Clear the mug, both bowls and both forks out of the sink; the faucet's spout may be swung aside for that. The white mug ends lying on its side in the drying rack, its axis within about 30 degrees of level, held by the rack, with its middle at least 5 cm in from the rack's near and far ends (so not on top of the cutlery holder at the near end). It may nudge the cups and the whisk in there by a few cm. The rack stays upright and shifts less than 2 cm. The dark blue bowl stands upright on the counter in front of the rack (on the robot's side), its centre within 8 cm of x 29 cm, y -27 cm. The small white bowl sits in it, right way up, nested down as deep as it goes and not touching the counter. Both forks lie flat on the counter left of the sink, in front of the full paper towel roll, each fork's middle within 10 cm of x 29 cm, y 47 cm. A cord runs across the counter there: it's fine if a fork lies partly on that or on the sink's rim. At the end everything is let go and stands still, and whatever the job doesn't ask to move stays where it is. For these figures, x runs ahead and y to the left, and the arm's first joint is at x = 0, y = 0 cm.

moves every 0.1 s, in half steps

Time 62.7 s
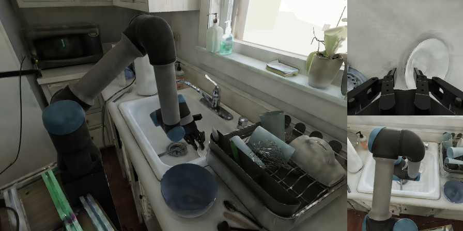C533 R536679440542587473573450453030

R502502498
R502502498500500498475
R502500498500500498489
R500502500500500500494
R500502500500500500494
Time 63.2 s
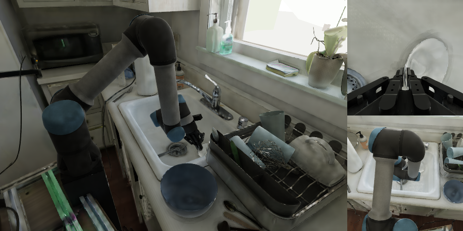C533 R536679440542586473573450453006

R498502500500500502494
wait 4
R496490497
R494478497
R492466497
R490458497
R490454497
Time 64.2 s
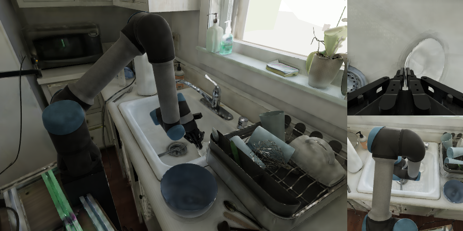C533 R535676440542587473573450453005

R491450495
R494460497
R496470497
R498482498
R500488498
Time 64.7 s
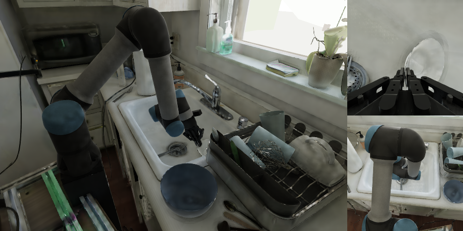C533 R535671439541587473573450453005

R500492500
R500494500
R500496500
hold
hold
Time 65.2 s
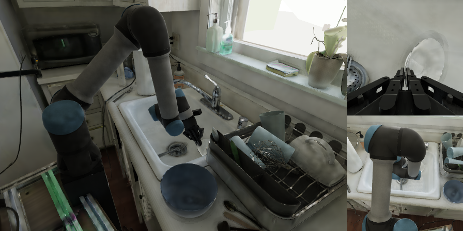C533 R534670439542587473573450453005

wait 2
R500496498
R503478496
R503452490500502500495
R502420484500504500495
R497386475
R491356464498506500495
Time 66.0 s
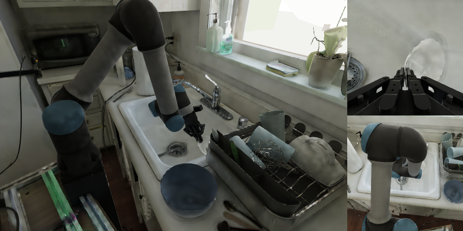C533 R535662437541587472572450452005

R480328455498508500495
R468308443498508500495
R449294432498510502495
R430288423498510502495
R407290414496510501495
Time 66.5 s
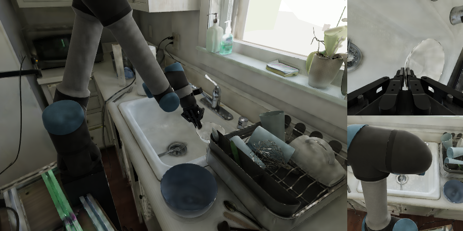C533 R530633429540587470570450449005

R388298407496510501495
R369310402496512501495
R353328400496512501495
R341350398498512502495
R332374401498510502495
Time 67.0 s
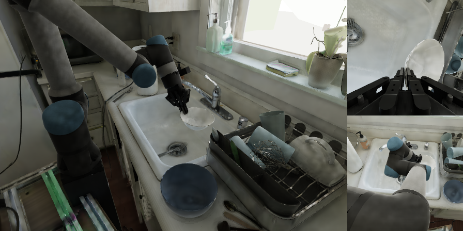C533 R510604415537586466568450446005

R330398407498510502495
R333422413498510502495
R341442423498510502495
R354462431498508502495
R369476441498508502495
